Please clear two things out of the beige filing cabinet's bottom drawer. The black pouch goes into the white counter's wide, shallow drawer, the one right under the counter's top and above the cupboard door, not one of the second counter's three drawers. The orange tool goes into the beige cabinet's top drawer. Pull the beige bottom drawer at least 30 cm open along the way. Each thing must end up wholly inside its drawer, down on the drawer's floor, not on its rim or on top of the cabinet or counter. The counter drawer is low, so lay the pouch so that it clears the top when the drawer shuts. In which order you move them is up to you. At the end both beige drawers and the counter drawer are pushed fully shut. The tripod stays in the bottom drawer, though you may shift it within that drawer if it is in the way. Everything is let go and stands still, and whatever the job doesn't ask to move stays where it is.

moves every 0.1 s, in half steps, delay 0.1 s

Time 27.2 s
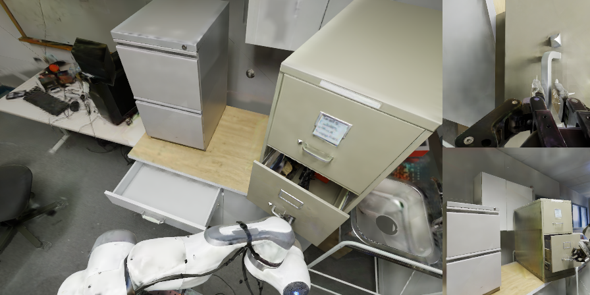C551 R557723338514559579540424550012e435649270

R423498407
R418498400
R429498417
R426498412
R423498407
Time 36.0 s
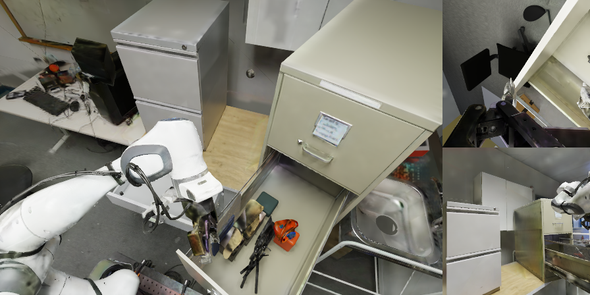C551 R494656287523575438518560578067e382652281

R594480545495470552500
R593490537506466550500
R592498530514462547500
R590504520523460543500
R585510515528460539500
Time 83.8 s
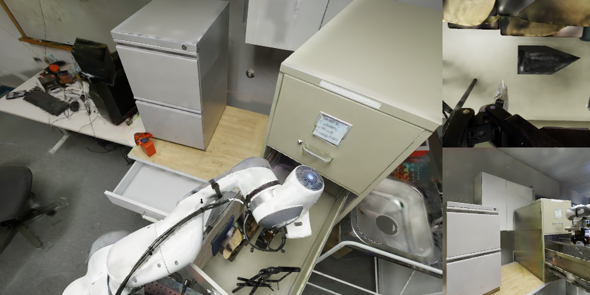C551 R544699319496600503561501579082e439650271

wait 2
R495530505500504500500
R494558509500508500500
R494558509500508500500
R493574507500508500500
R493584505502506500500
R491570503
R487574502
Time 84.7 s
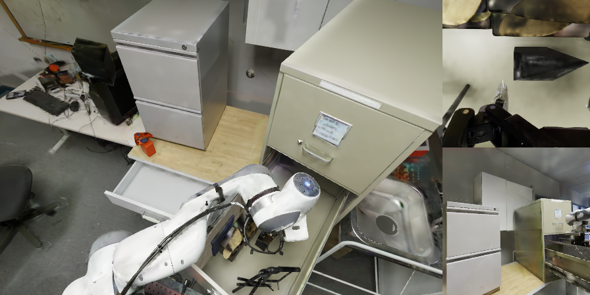C551 R546711320496600502562501579082e439650271

R487570502
R488560500
R484556501
R484548501
R484544501
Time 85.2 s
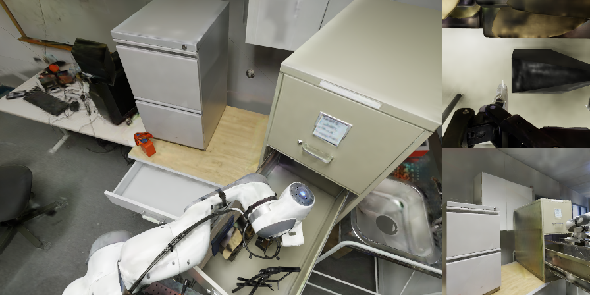C551 R546722320495600502562501578082e439650271

R484530501
R484526501
R484522501
R484522501
R483522503
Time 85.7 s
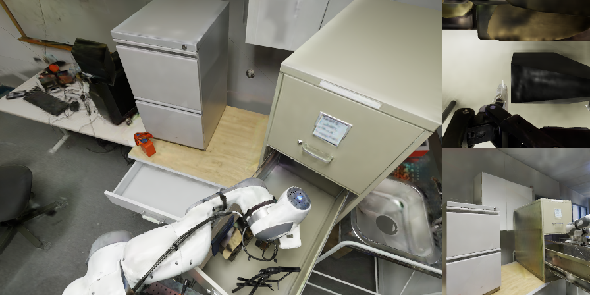C551 R545728320495600502562501578082e438650271

R483520503
R484520501
R486516502
R486512502
R486506502
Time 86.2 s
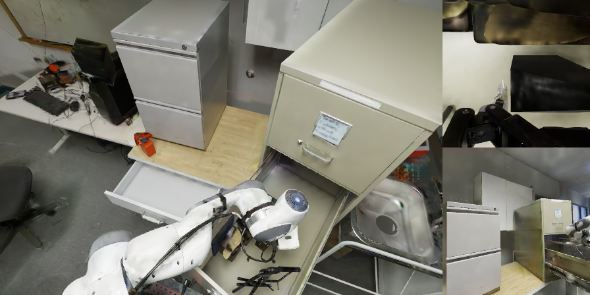C551 R545731321495600502562501578082e438650271

R486504502
R487502502
R487502502
R488502500
R490500500
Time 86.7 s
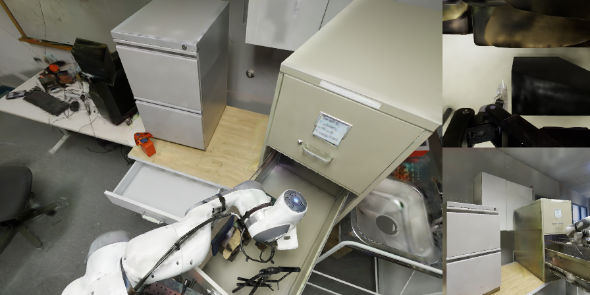C551 R544732321496600502562501578082e438649271

R494500501
hold
hold
hold
hold
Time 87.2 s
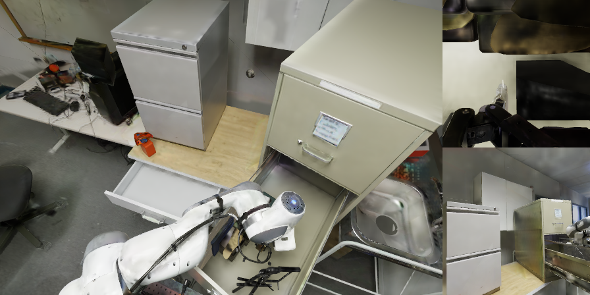C551 R543732321496600504564500577082e436649270

hold
R502500500498500500460
R502500500498500500460
R502500500498500500460
R504500501498500500460
R504500499498500500460
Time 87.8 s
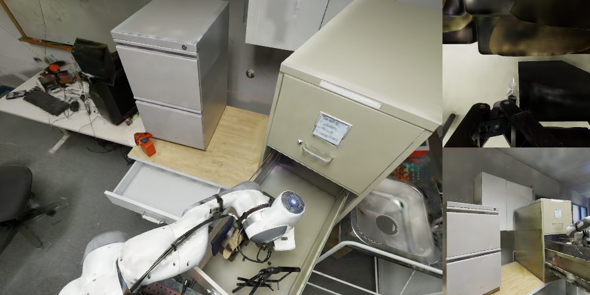C551 R543732321496600504564500577058e436649270

R502504498498500500460
R502504498498500502460
R502504498498500502460
R502504498498500502460
R502504498
R502504498
R502504498
R502504498
R502504498
R502504498
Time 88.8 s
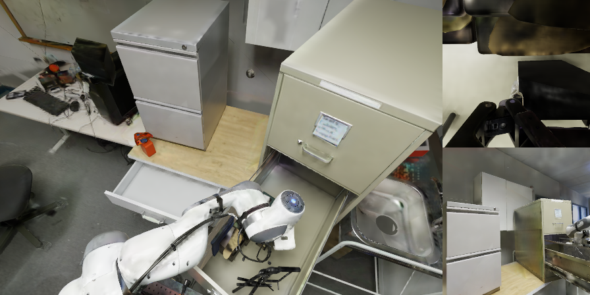C551 R543731321496600503564500577053e436649271

R502504498
R500504498
R500504498
R500504498
R498504498
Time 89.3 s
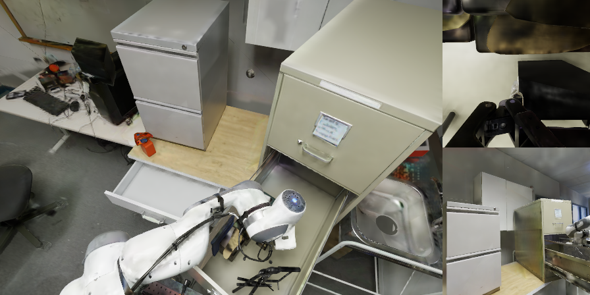C551 R543731321496600503564501577053e437649271

R498504498
R498494498
R498482498
R498464498
R498444498
R498410500
R498378500
R496352501507500495490
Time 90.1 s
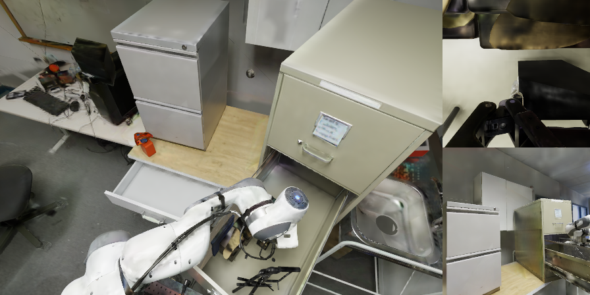C551 R544727321494600501564503577053e438649271

R492336499509498493490
R486330498514498490490
R478328496519498487490
R472328495525498484490
R465328494529496483490
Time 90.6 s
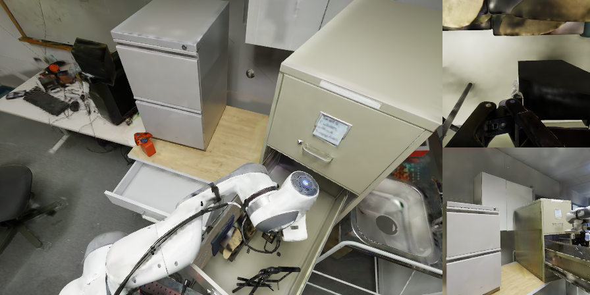C551 R545702319499600505565497576053e436649270

R466372496524494488490
R468414498517494493490
R475454504513494496490
R481474507511494498490
R483478507510494500490
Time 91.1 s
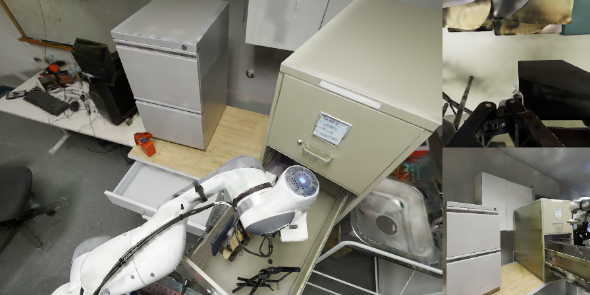C551 R543686318506599512565487575053e431647267

R483478507510494500490
R483478503508494499490
R486480498504496499490
R489486496
R490494496
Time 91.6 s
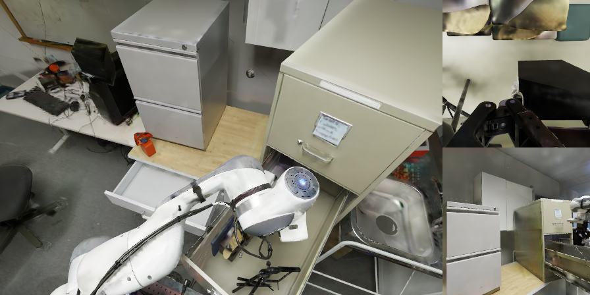C551 R542684319506599516563484576053e430646266

R494502497
R498508500
R500508500
R502506500
hold
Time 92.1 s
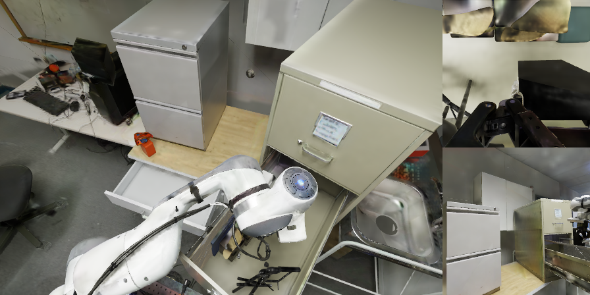C551 R541683319505599516563484576053e429646266

hold
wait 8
R474468522493504503490
R444438543487506506490
R414414562478510510490
R400404572472512511490
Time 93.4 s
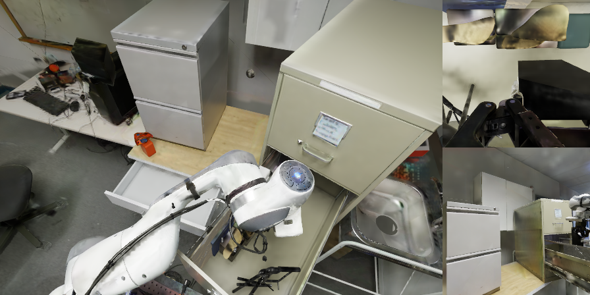C551 R536680322503599514563487576053e429646267

R411422570470512509490
R428442563473512505490
R442460555473510505490
R465476537479510504490
R463482536479508502490
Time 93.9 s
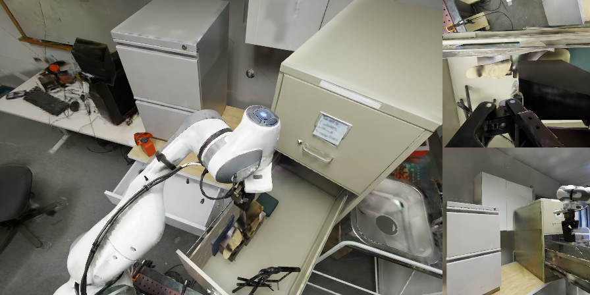C551 R517666335499600501566500576053e431648273

R456486541478508500490
R441484549476508500490
R450486542478506498490
R448492544478506496490
R448500544478506496490
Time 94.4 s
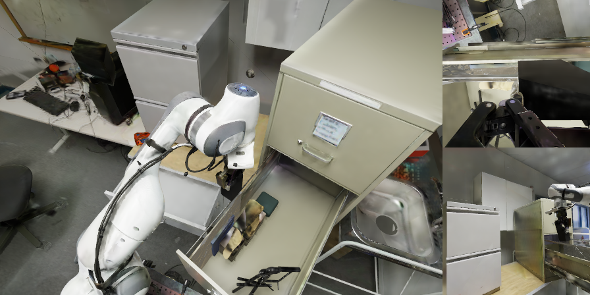C551 R507664343498600490566508575053e434650280

R439506548476506496490
R451504538480504497490
R448512540479504494490
R446518541479502492490
R437524546477502492490
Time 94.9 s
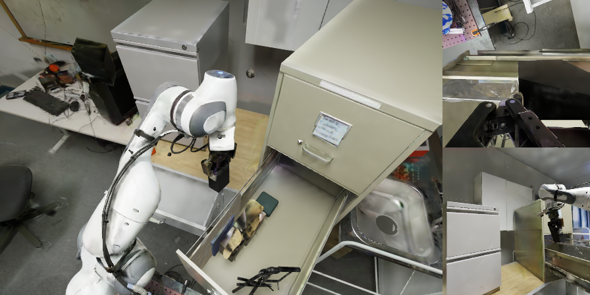C551 R496665352500598480565515574053e433652287

R449520536479502492490
R447526533479502490490
R447532533479500490490
R441540536478500488490
R451534526479500490490
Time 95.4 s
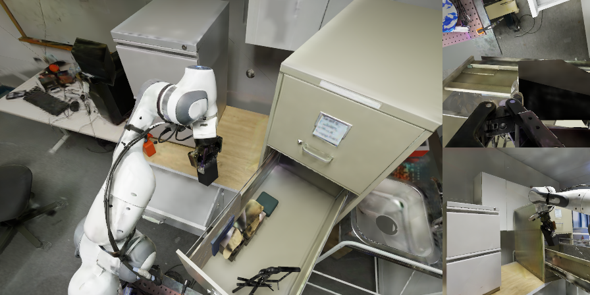C551 R485670361505596471564519575053e430653292

R449540526480500488490
R448546528478498488490
R444552531478498486490
R457544525482498487490
R457546527482498485490
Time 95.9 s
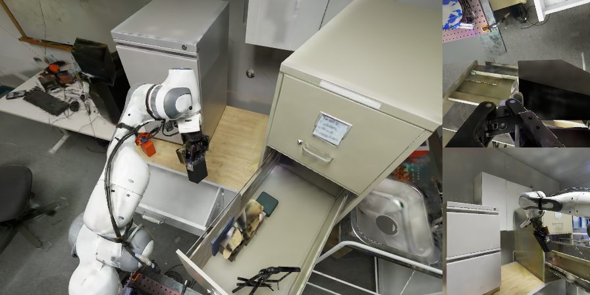C551 R474678368510592462561525575053e427654295

R458550529483496483490
R455558537483494481490
R464548532487496483490
R464552534487494481490
R463554536487494481490
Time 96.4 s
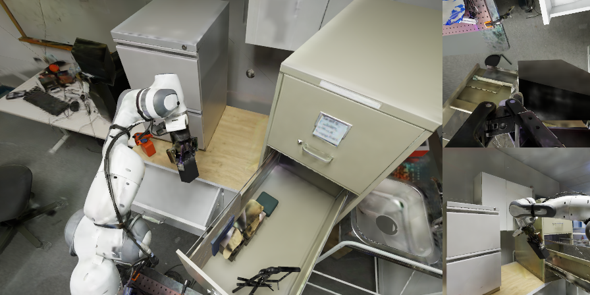C551 R465687374517587454559529575053e423655299

R459560539485492479490
R466548533489494482490
R465552537489494482490
R463554536489494480490
R458560541490492478490
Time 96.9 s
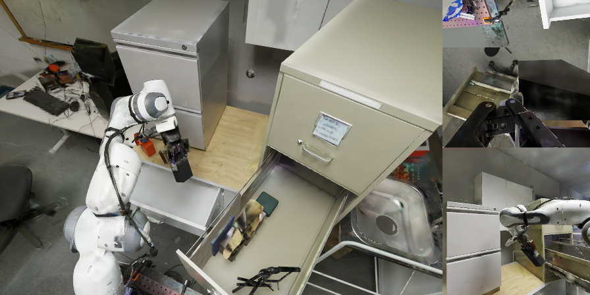C551 R457697380525582448557531576053e421657304

R467550535491494480490
R465552537491494480490
R465554537491492480490
R460562542492492478490
R467550535493492481490
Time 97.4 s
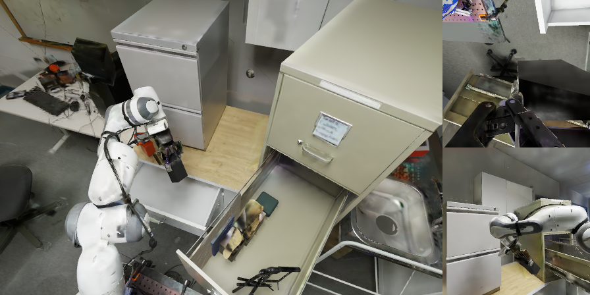C551 R448707386533576445555532577053e418661309

R465554537494492479490
R465558537494492477490
R461564540494490475490
R467552535496492477490
R467556535496490475490
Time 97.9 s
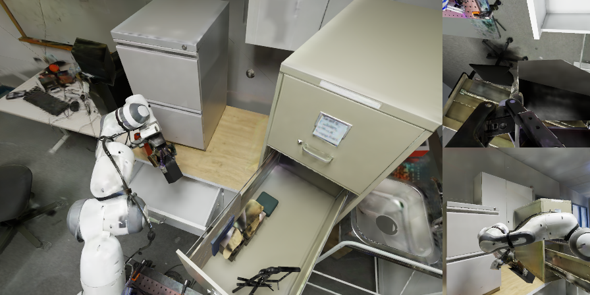C551 R441719392543570443553531579053e414666316

R467560535499490473490
R465568539499488471490
R472554530498490475490
R473560528501490474490
R475564528505488470490
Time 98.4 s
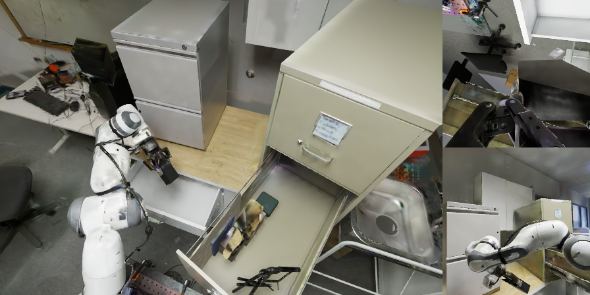C551 R433731397554563444551528581053e409672321

R474572530506486467490
R480556523505488470490
R482562521507488469490
R484566522510488467490
R486574522510486465490
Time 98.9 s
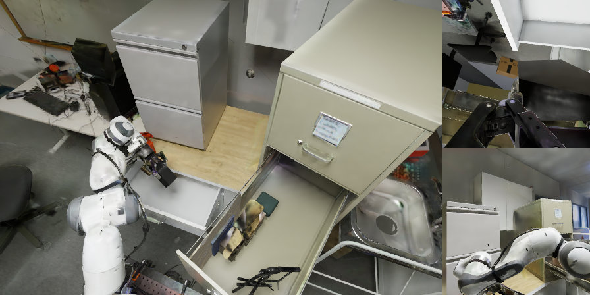C551 R428744401565556449549520585053e405676325

R489558516509488469490
R489564516509488471490
R491568517509488471490
R493576519509486471490
R495560515508488475490
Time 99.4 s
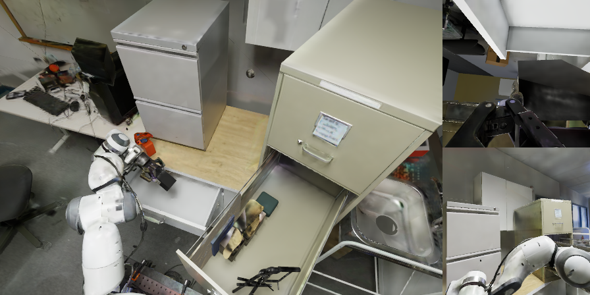C551 R424758403575549455546510588053e401681328

R495564515508490479490
R497568516507492481490
R497576516507492481490
R500560514507492483490
R502566514505492485490
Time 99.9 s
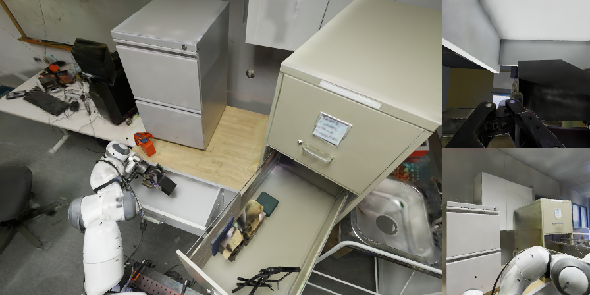C551 R423773404580544459543505590053e398688331

R502570514504494487490
R503574515506494489490
R503562517506496489490
R503556519506496489490
R500546520506496489490
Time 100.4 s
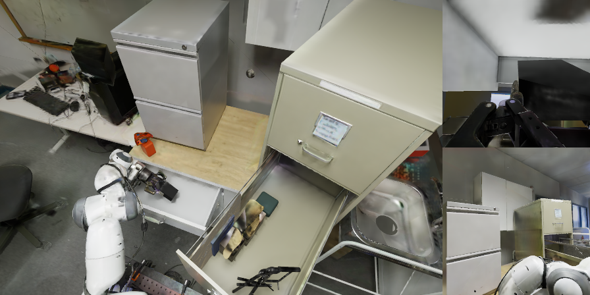C551 R423788403581543460543504590053e396695334

R498540522506494491490
R498534522506494491490
R500526520506494491490
R500520520506496491490
R500516520506496491490
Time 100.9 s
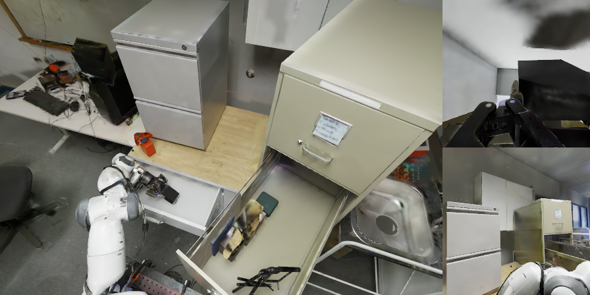C551 R423796403581543460542504590053e396700336

R500514520506496491490
R501514518506494491490
R501514518504494490490e469524501
R501510516504494489490e467522500
R497504516504496490490
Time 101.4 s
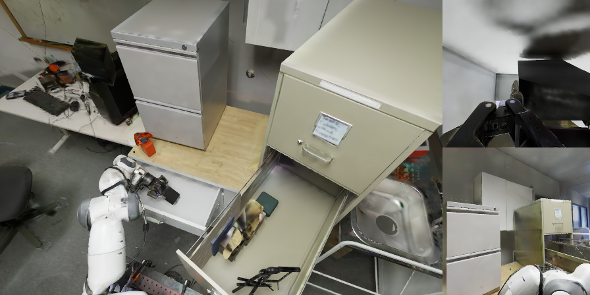C551 R423800403582542461542503591053e395702337

R494502513503496492490
R494502513503498494490
R496500511
R496500511
R494500509
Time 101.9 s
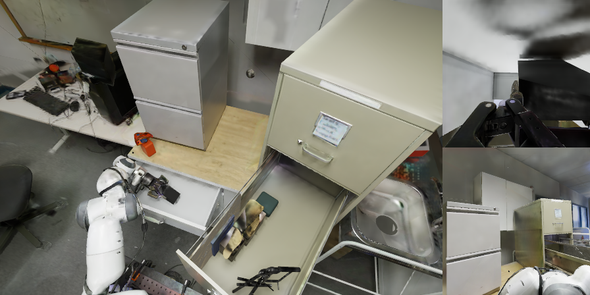C551 R423800404583541462541502591053e393704337

R495500507
R497500504
hold
hold
R503498496
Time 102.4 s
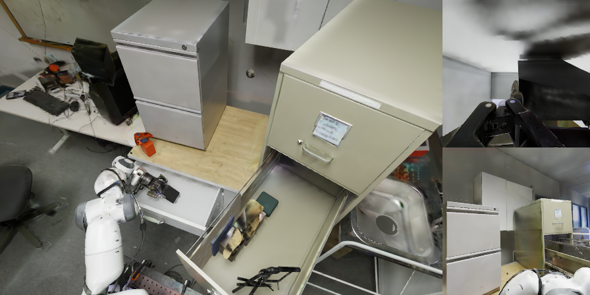C551 R422800406584540463540500591053e391705337

R503498496
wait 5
R503498496500500502524
R501498496500500502524
R500498498500500502524
R498498498500500502517
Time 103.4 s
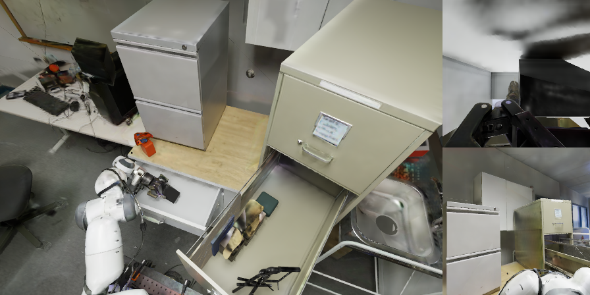C551 R423800406584540463541500591063e392705337

R496498497500500502509
R496498497
R496498497
hold
hold
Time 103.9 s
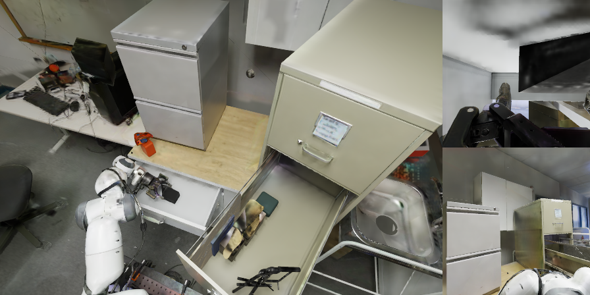C551 R423800406584540462541500591077e392705337

hold
hold
hold
R483484507
R465466516
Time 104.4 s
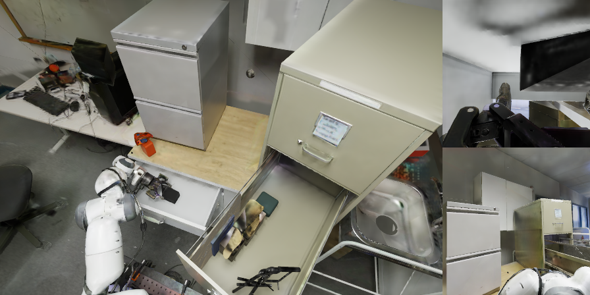C551 R423800405583540462541501591077e392704336

R454430518
R450400518
R456370510
R463354504
R470346497
